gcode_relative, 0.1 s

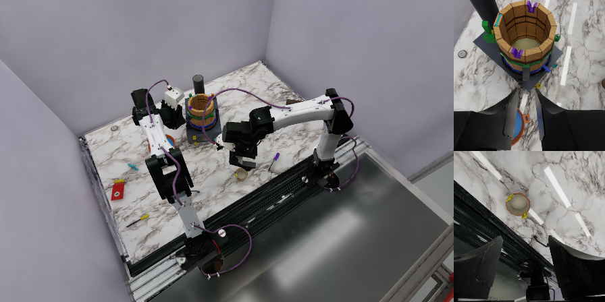R 170 -7 136, 18 17 -97, 81 -58 4, 79. L 448 134 201, 26 -83 -49, -95 -30 1, 28. Camera -183 311 940, 45 -29 -85, -54 -84 0

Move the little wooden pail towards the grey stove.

T1 G91 G1 X-0.8 Y0.5 Z-6.5 A0.2 B0.2 C0.2 S79.8
T2 G91 G1 X0.0 Y0.0 Z0.0 A0.0 B0.0 C0.0 S28.8
